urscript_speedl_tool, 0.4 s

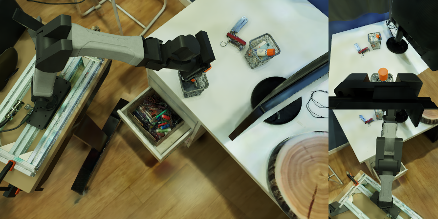R 117 857 394, 74 65 19, 24 0 -97, 22. Camera 1031, 0 96 29, 100 0 0

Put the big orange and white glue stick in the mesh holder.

speedl(in_tool([-0.059, 0.003, 0.068, 0.00, 0.08, -0.01]), a=5)
rq_move(255)
